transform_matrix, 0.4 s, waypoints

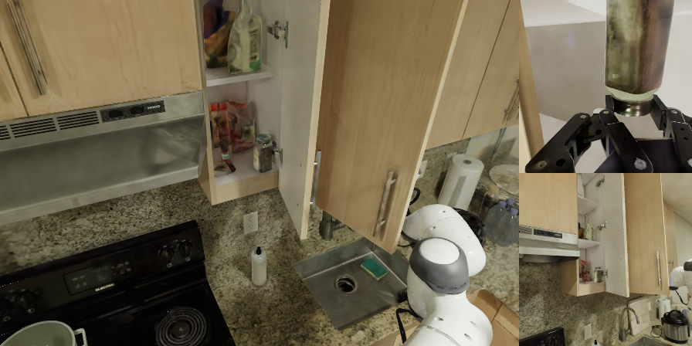R 759 -559 716, 87 -49 -3, 49 87 0, 44. Camera -134 267 1282, 75 -36 -55, -44 -90 0
matrix: -0.024 0.492 0.870 0.759 0.019 0.870 -0.492 -0.559 -1.000 0.004 -0.031 0.716; gripper: 0.044

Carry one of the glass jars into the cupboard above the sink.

matrix: -0.024 0.491 0.871 0.758 0.020 0.871 -0.491 -0.559 -1.000 0.005 -0.031 0.716; gripper: 0.068
